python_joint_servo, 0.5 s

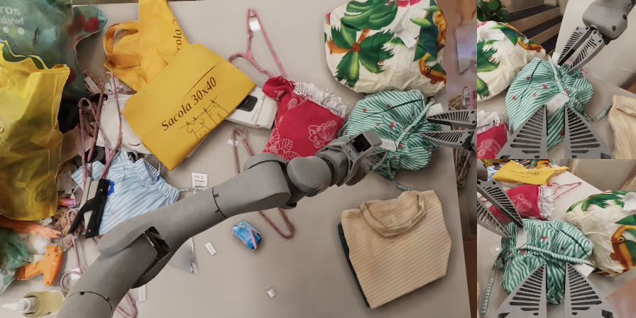R joints -28 -67 -35 -58 30 10 70, 499 -389 67, 29 63 -72, 91 -42 0, 33. L joints 20 11 62 -103 -48 58 20, 448 -258 77, 39 -60 -70, -84 -55 0, 31. Camera 175 -27 1056, 24 9 -97, 2 -100 -9
right.servo_j([-0.493, -1.174, -0.613, -1.020, 0.528, 0.168, 1.229])
right.gripper.move(0.033)
left.servo_j([0.341, 0.200, 1.086, -1.791, -0.835, 1.020, 0.352])
left.gripper.move(0.031)

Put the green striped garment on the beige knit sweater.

right.servo_j([-0.501, -1.177, -0.597, -1.026, 0.527, 0.166, 1.232])
right.gripper.move(0.032)
left.servo_j([0.341, 0.200, 1.087, -1.790, -0.835, 1.020, 0.351])
